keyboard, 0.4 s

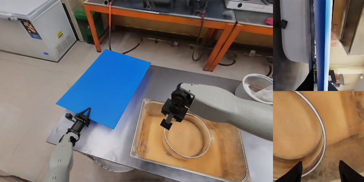R 171 635 283, 0 100 -1, -83 1 56, 53. L -296 750 385, 39 -1 92, 0 -100 -1, 6. Base. Head 0 55. Camera 832, -1 82 57, 100 1 0

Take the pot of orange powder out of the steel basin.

R> a2 f1 L> a1 r4 w1 i1 z33
